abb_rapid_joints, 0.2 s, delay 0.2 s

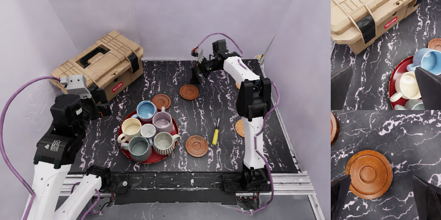R joints 9 138 120 -39 -44 -34, 534 -116 96, 28 74 -61, 87 -46 -16, 91. L joints -12 39 57 -41 -18 -9, 235 300 304, 92 12 -36, 14 -99 4, 92. Camera -126 22 852, 51 2 -86, 0 -100 -3
T_ROB_R: MoveAbsJ [9.4,137.8,119.8,-39.1,-43.6,-34.5], vmax, fine, tool0;
T_ROB_R: g_MoveTo 90.9;
T_ROB_L: MoveAbsJ [-12.2,38.8,57.2,-40.7,-18.2,-9.4], vmax, fine, tool0;
T_ROB_L: g_MoveTo 91.6;

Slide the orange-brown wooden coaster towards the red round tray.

T_ROB_R: MoveAbsJ [10.6,149.1,138.4,-58.3,-48.0,-45.4], vmax, fine, tool0;
